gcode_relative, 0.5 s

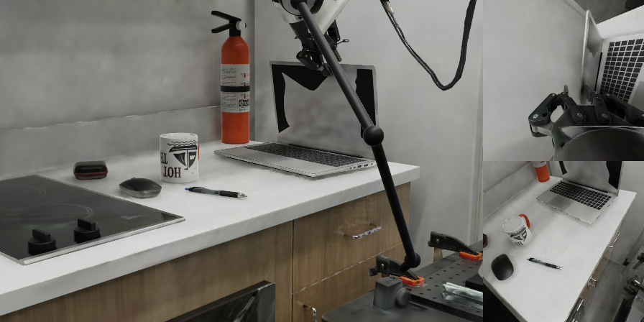R 588 -211 236, -4 -67 -74, 6 74 -67, 42. Camera -412 1067 316, 70 -68 -20, -70 -72 0

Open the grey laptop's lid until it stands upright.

G91 G1 X0.2 Y-2.5 Z0.0 A0.2 B0.1 C0.2 S41.9
